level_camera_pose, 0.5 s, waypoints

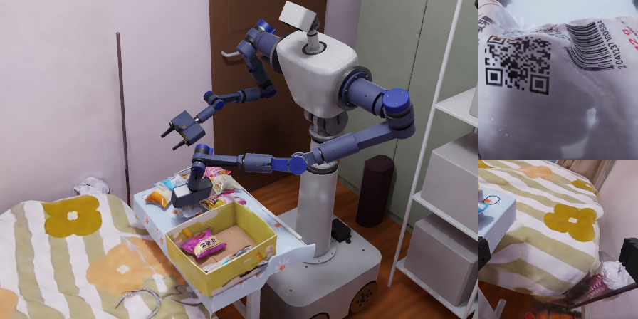R -312 1190 1882, -77 37 -52, -62 -28 73, 82. L -203 1266 1527, -21 90 37, 88 0 48, 63. Camera 1315, 0 56 83, 100 0 0
R422797721423537448438472573082 L449817632479590537588500548063

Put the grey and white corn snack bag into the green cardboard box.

R422797720423537448438472573082 L452792627479591537587500549060
